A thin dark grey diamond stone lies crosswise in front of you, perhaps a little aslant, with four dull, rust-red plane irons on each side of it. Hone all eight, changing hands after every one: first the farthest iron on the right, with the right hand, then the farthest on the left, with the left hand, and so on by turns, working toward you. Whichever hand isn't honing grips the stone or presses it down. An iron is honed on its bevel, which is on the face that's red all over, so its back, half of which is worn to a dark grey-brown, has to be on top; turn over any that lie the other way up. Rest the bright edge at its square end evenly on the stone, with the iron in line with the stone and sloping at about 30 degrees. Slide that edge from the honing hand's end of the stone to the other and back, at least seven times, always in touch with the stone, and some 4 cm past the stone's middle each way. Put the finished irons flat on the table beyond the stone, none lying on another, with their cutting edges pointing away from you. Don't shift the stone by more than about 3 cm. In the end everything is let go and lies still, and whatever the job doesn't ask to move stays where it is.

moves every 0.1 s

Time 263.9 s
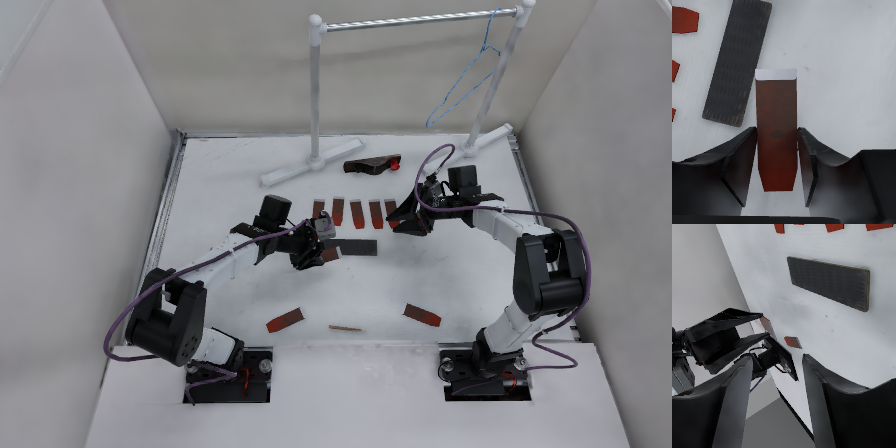C560 R528707376416550522547586481043 L488717361579560513520495402033

R488480483511476513500 L538467522508511488490
R489483483508480511500 L534469519508510489490
R490485484507484510500 L530471515507509490490
R489485486506485510500 L529471516507509490490
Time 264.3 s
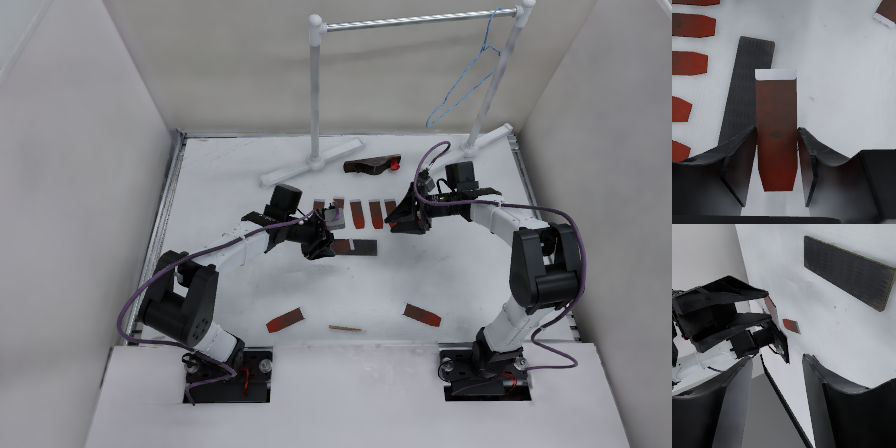C560 R527705373411544513543590494043 L495715365583555508513496401033

R488487487505487509500 L527473515507509490490
R489487489504488508500 L523474513507508491490
R491488490503491507500 L521475511507507492490
R492489492503492507500 L521475511507507492490
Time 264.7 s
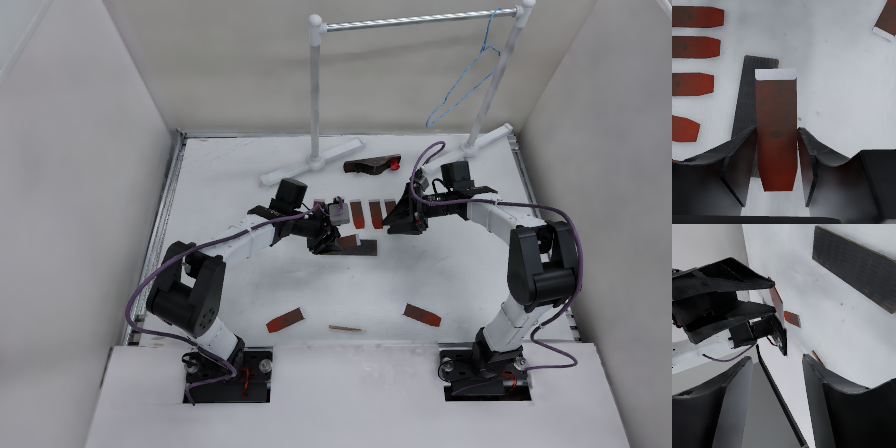C560 R525704372409541508541591499043 L498713368585552505509496400033

R492490492502494506500 L521475510506507492490
R491491493502494506500 L520476510506508492490
R491491493502495506500 L519476510506507492490
R493491494502495506500 L516477507506506493490
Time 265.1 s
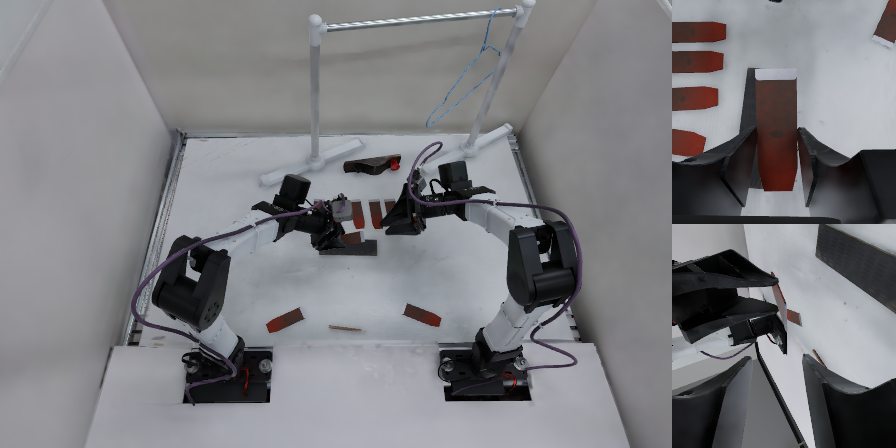C560 R523704371409541507541591501043 L501712369587550503505497400033

R495491495501496506500 L514478505506505493490
R496492495500496505500 L513478505506505494490
R496492495500496505500 L512479505506504494490
R496492495500496505500 L511479505505504495490
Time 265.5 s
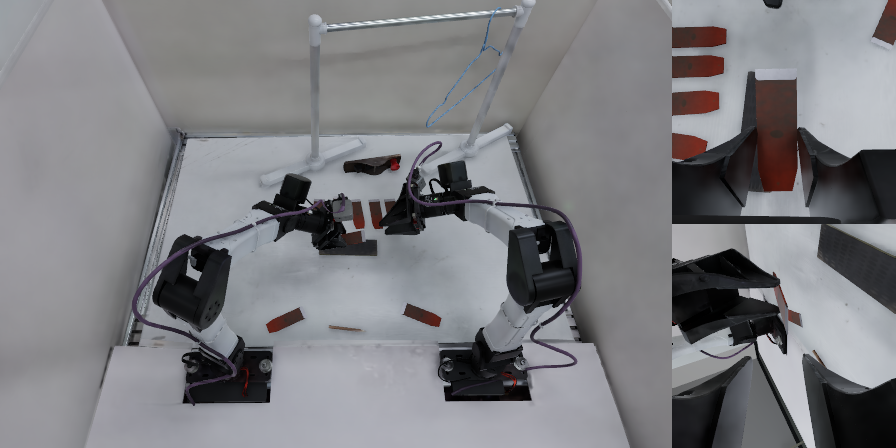C560 R523704371409540506540592502043 L502712369587549502504498400033

R497493495500497505500 L511480505505504495490
R497494496500497504500 L510482504504503495490
R498496498501498503500 L506489502503502497490
R499499498 L502496500
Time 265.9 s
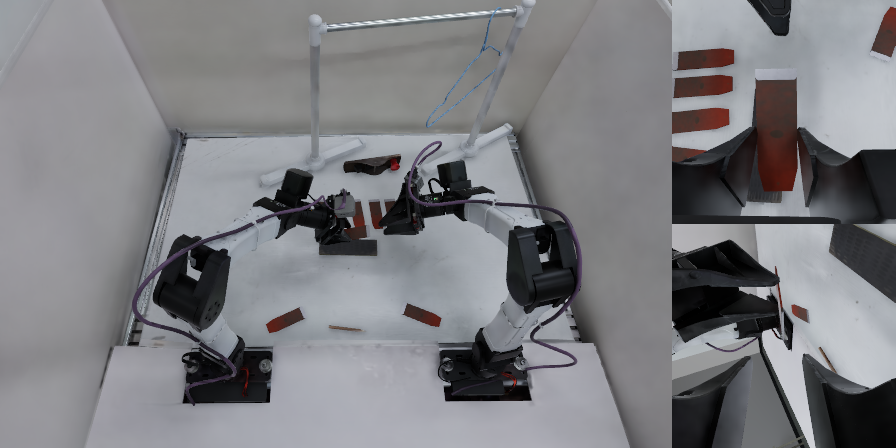C560 R522702370407536504536593503043 L504707371589545502501502400033

hold
hold
R501502500
R501502500
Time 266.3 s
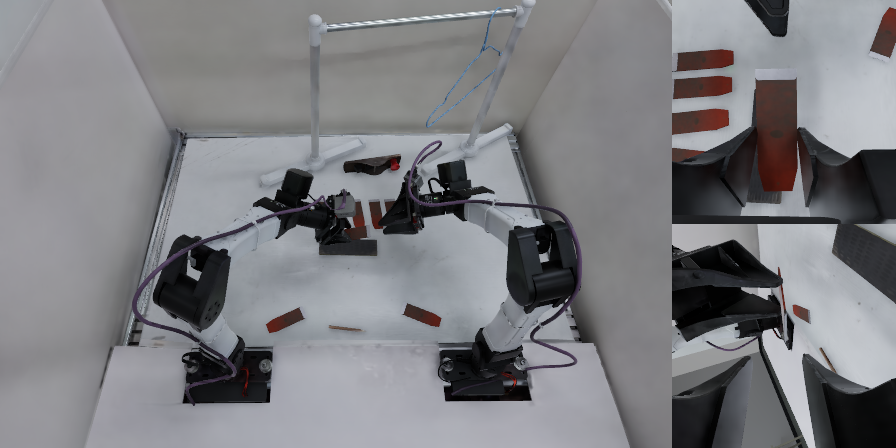C560 R522702370407535504536593504043 L505707371589545501501502400033

R501502499
R501502500
R501502499
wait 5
R490511501499502497500
R479522501498503495500
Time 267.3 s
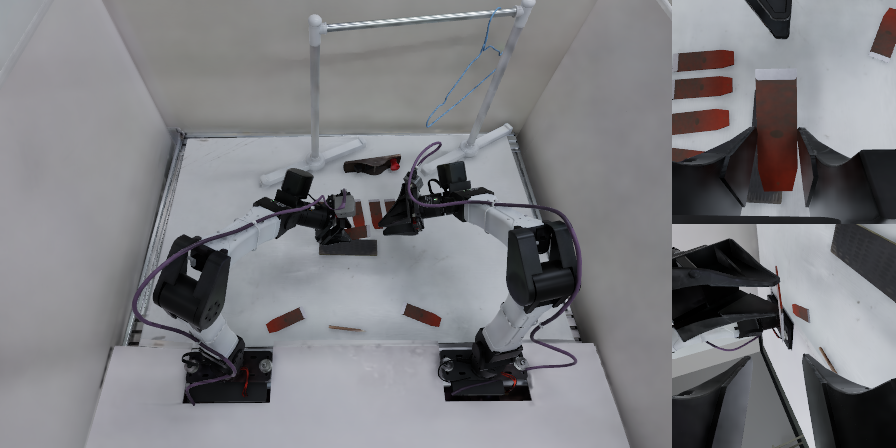C560 R521703369407536504536593503043 L505707371589545501501502400033

R474526501498504494500
R473522505499504496500
R476516511501505497500
R483500514504503501483
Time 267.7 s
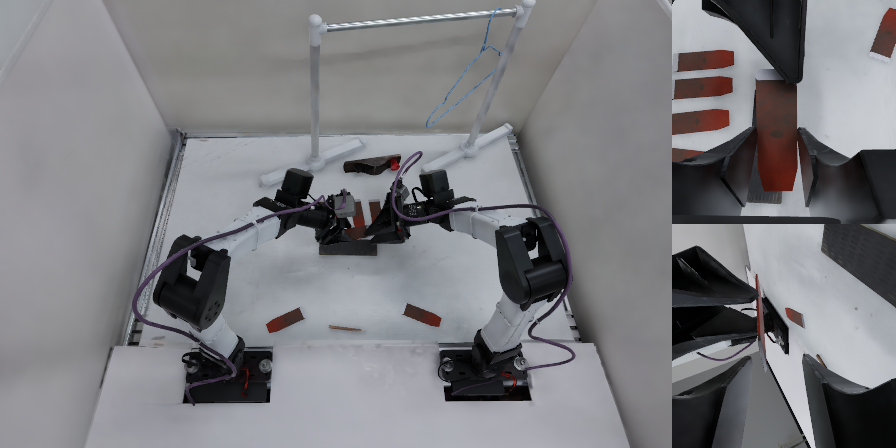C560 R513709367408540502540592499041 L505707371589545501501502400033

R488489513505500504483
R493487511504500504487
R495488510504500504500
R496489509504500503474
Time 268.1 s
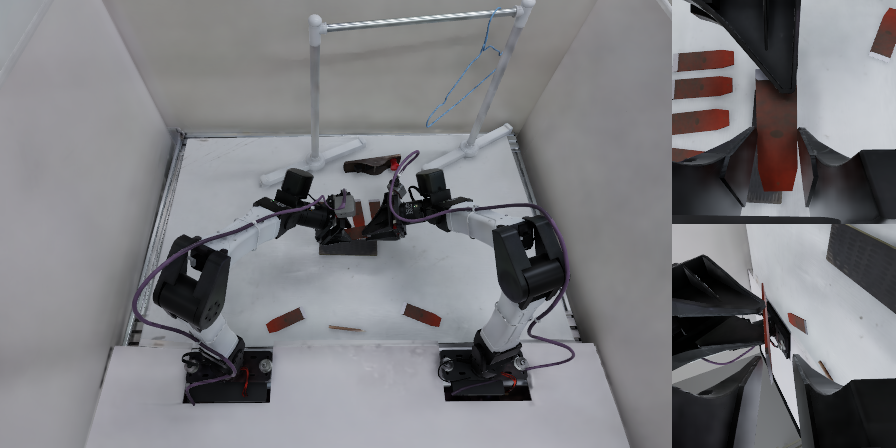C560 R512709369408539503539592500026 L505707371589545501501502400033

R497490507503500503474
R497491507503499503482
R498495507
R498495507
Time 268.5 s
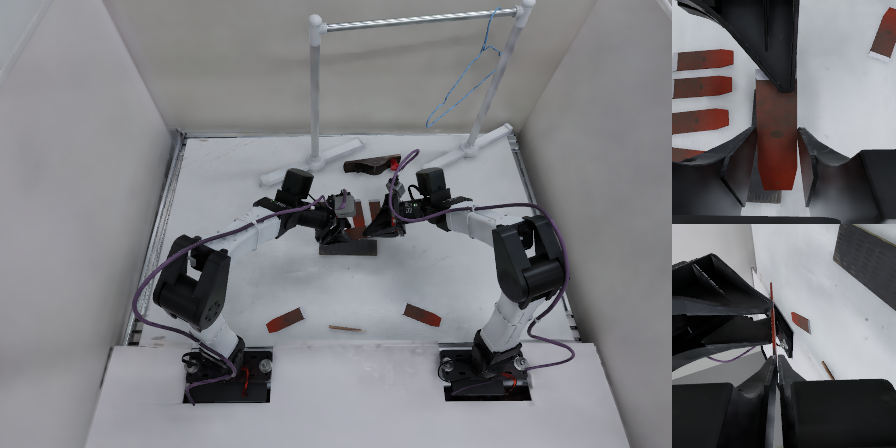C560 R511708369407537502537593502003 L504707371589545502501502400033

R499495507
R499496506
R499496505
R500497504507501503498 L500501499494500496531
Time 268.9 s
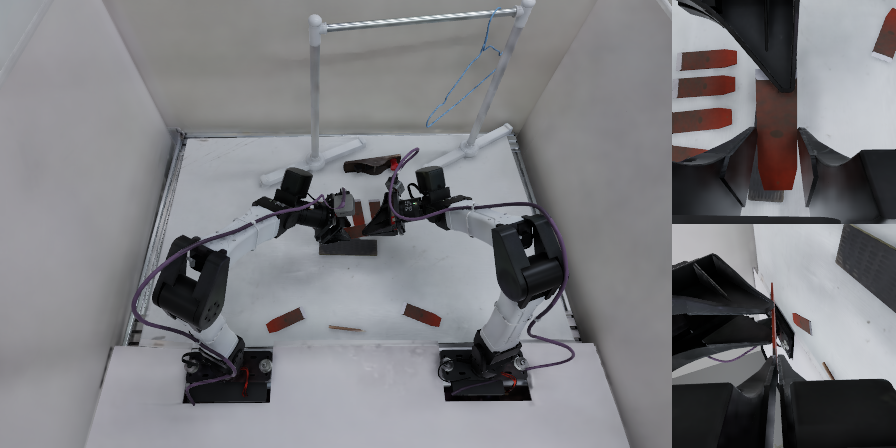C560 R511707369407536502536593503003 L504707371589545503502502400033

R500498503512500505498 L500502498488499493531
R500500502518499508498 L499502498481498489530
R502504496520498509498 L498505497475497486500
R503504493522497510498 L496510498470496485500
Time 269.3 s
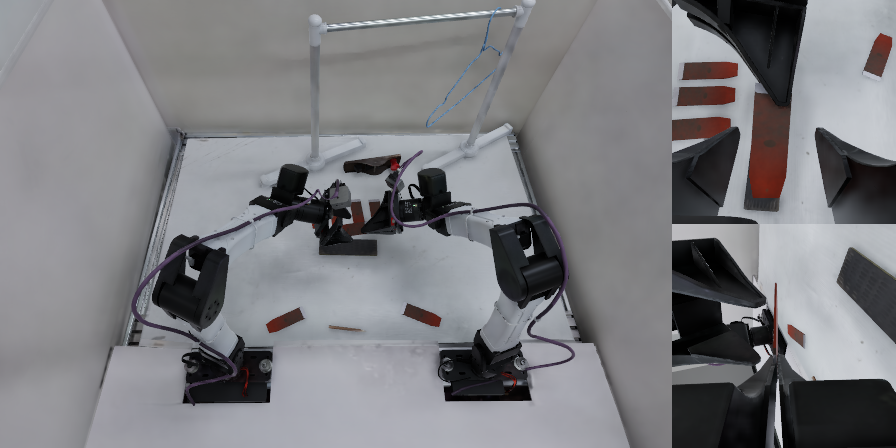C560 R510708371405530508531594516002 L505703373593536502504494400063

R502499493524496511498 L495516496467497485500
R502496494525495512498 L495518493465498484500
R502496494526495512498 L495516492466498484500
R503498494526495512498 L495513493467498483500
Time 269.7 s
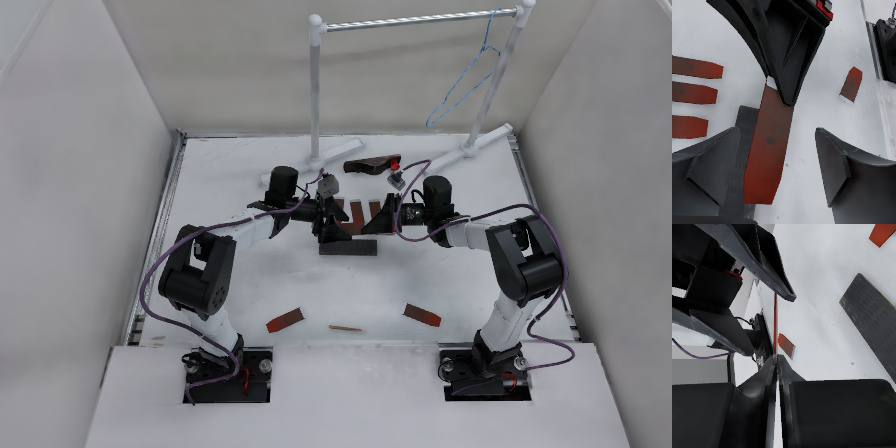C560 R510707371402518511521590538002 L503705374598522499506468406063

R503501493525496512498 L495510494468498483500
R503501493525496512498 L494508495468498483500
R504500493525496512498 L493507496468498484500
R504498493524496511498 L493504496471498485488
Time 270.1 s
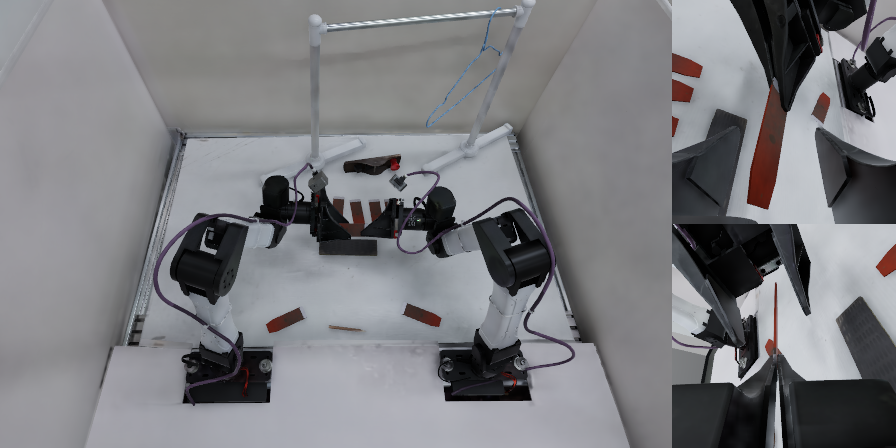C560 R510709371401505510510581557002 L503707374600506499503443418062

R504497493523497510498 L493503495475498486488
R504496493517498507498 L494502494482499490471
R504497493511499504498 L494502493488500494479
R504498493505500502498 L494504494492500497485
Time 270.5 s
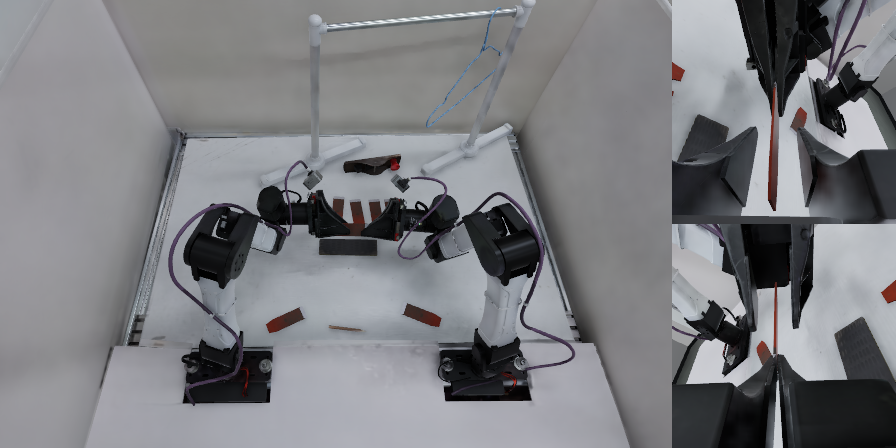C560 R510708370400496506502571571002 L503706374600496499497433426032

R504501494 L494508495493499499500
R504504495 L494513497492499501500
R504506495 L494516497492498502500
R503505496497501499498 L495516498492498502500
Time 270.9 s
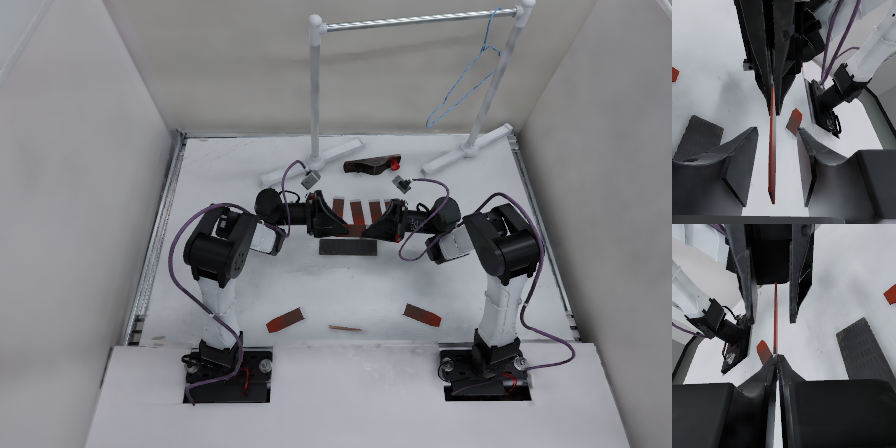C560 R511708369400496506501570571002 L502706373600495499496431427032

R502503498 L497513498494499501500
L499507500496500501500
L500502501
hold
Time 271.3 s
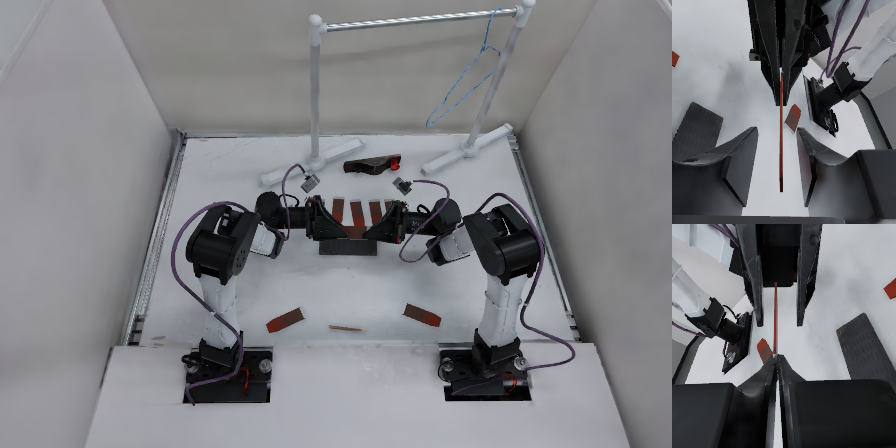C560 R511709368400496507502571570002 L501709373600496500497428431032

L500498501501500500468
L501498501501500500468
L500498501501500500479
R500498500 L500498501
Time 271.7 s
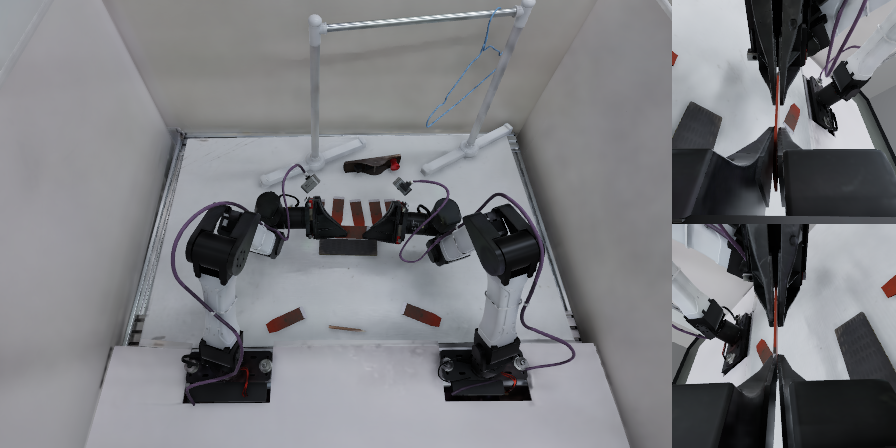C560 R511709369400496508503572570002 L501709372600496499497427431002

R500498500 L500498501
R500498500 L501498501
R500498500 L501498501
R500497500 L500498501
R500497500502500500514 L500498501
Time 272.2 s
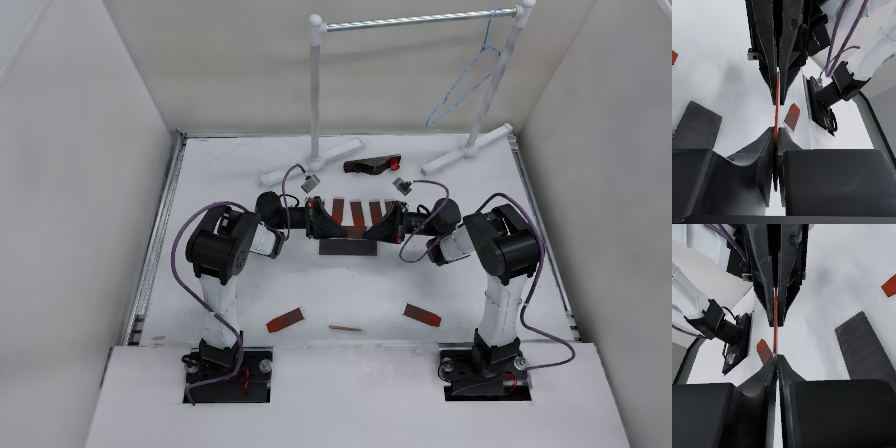C560 R511709369400497508503572569002 L501709372600496500497427432002

R500497500502500500514 L500498501
R500497500502500501513 L500498501
R500498500 L500496501
L500495501
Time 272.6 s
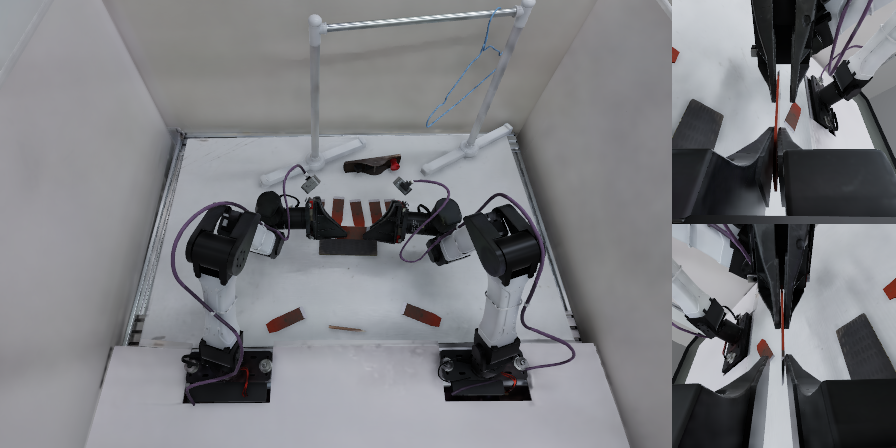C560 R511708369400496507502571571015 L501710372600497500498427432002

L500495501
L501495501
R509502500499500500511 L501495501
R518502499499500500511 L500495501
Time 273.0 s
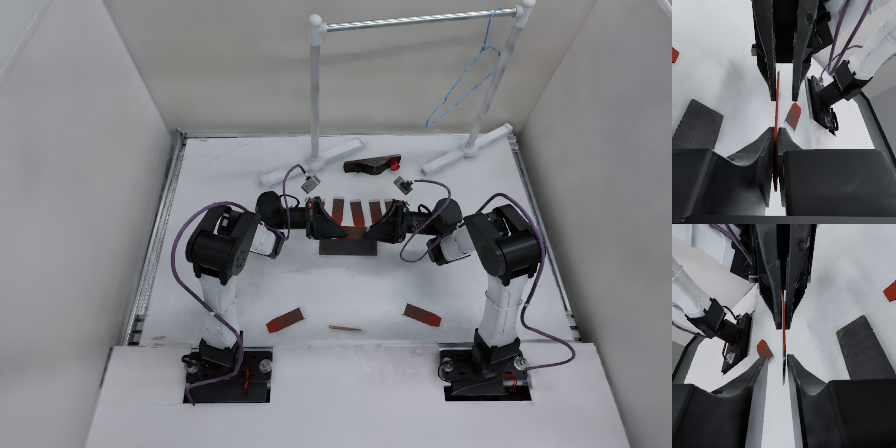C560 R512708369400495507502570571021 L501710373600497500497427432002

R521505499504499496500 L496497502496498502498
R518509497509497492495 L493498502491496506498
R512515497515494488494 L488505505484494510498
R509523498519492486495 L486515507478493513498
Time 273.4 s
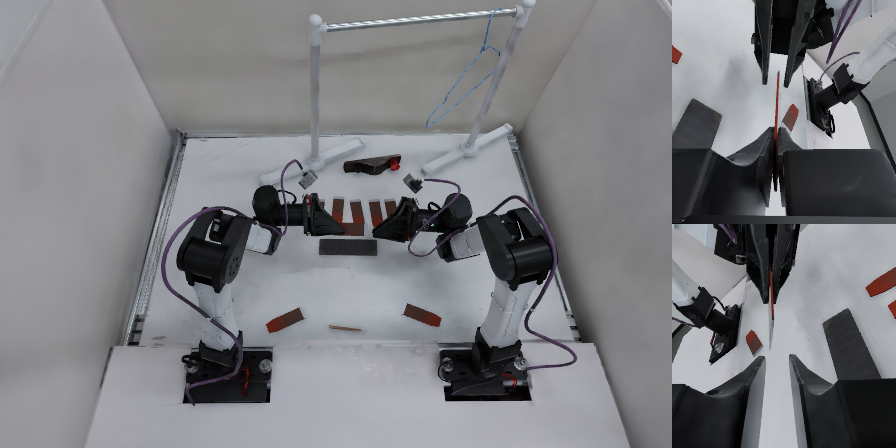C560 R518708370400500506505562578021 L499706373600500503502425434002

R505533502520492484500 L488529509473492516498
R504540505520492483500 L490538510470492517498
R502542503520492483500 L493540508470492518498
R501541500521491482500 L494539505470493517498
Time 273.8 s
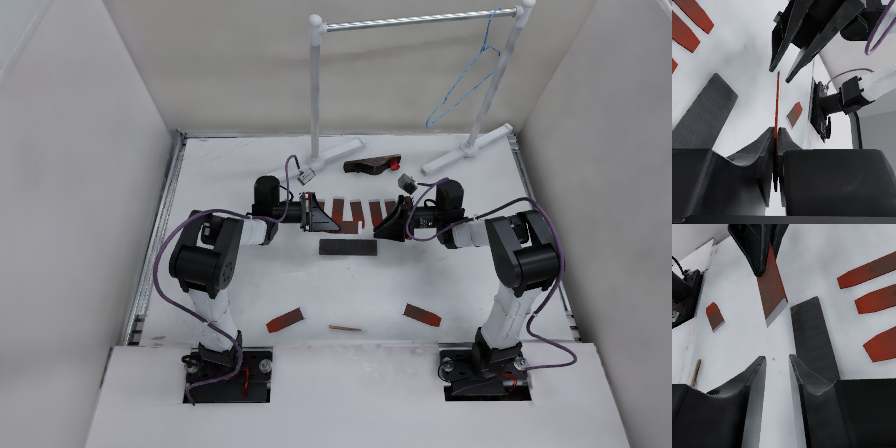C560 R519715373401512503508545589020 L496712377599513509516414451002

R500540498521491482500 L495538504471493517498
R499538498520492483500 L496537502472494516498
R498532494515493486500 L496535499476495513498
R498531493512493488500 L497536496477496512498
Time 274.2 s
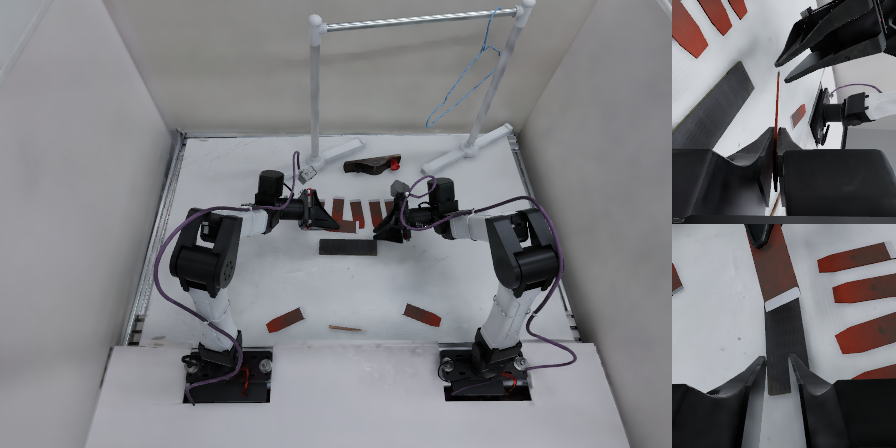C560 R519723376404526502508521597020 L495717381595529512532410471002

R498529494510494489500 L498536494479497510498
R497526496509494490500 L499532495481498509498
R497525496507495491500 L500528495483498508498
R497523495504495492500 L500525494485499507498
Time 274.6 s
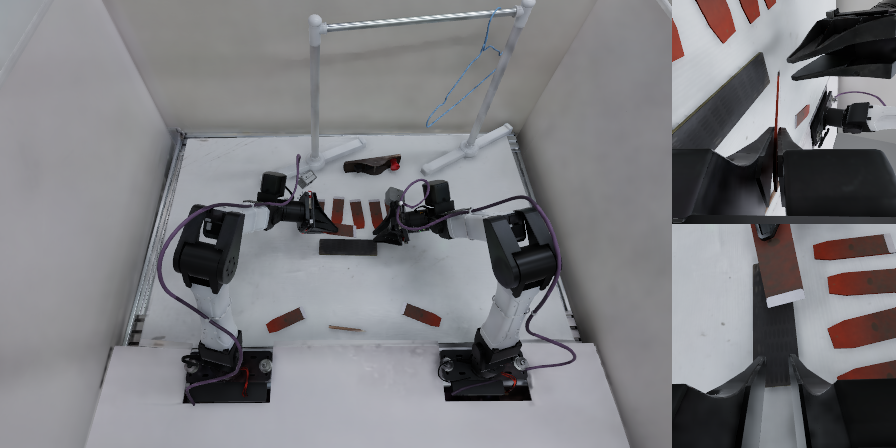C560 R519728377406533503507509599020 L494722381592538512540410484002

R497522494505495492500 L500524494485499507498
R497521494506495492500 L500524494484499507498
R497521494506495491500 L501524493483498507498
R497518493504495493500 L501522492485499506498
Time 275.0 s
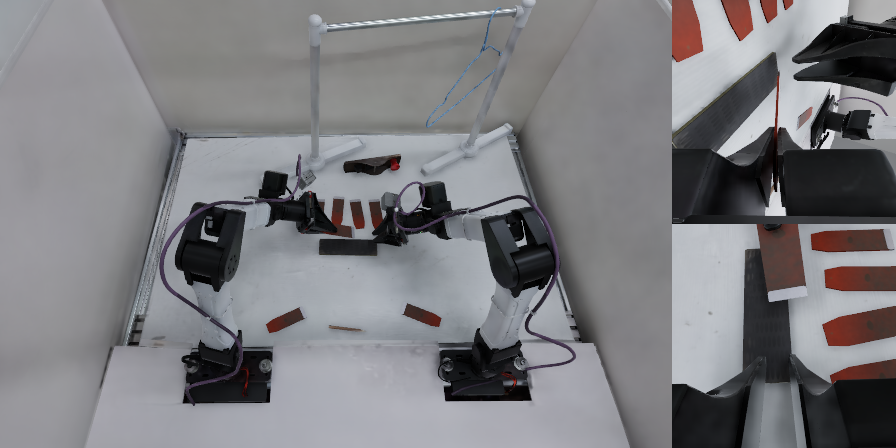C560 R519730377408538504505501600020 L493724382589543512545411491002

R498516492500496495500 L502519490487500504498
R498513492498497497500 L503516491489501502498
R498512492497497498500 L504515491491502501498
R497511491496497498500 L504514491491502501498
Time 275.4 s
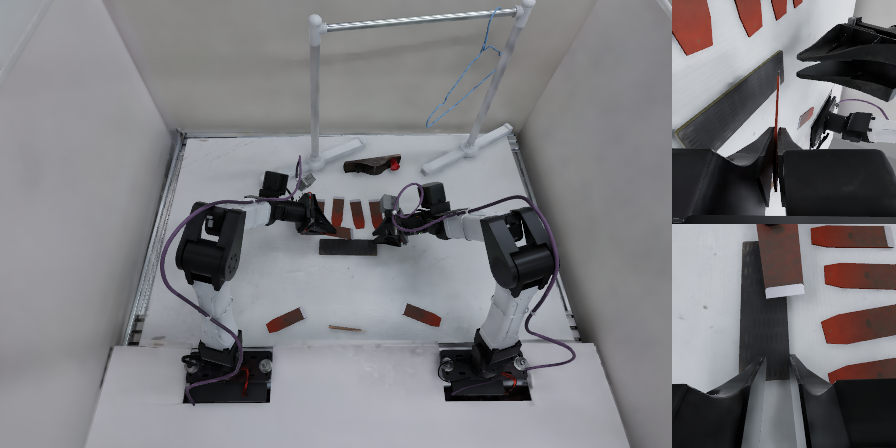C560 R520732377409541505504497600020 L493726382588547511547412495002

R497511491496497498500 L504514492492502501498
R497510492496498498500 L504512492493501500498
R498506494497498499500 L503507493495501500498
R499502498 L502501496
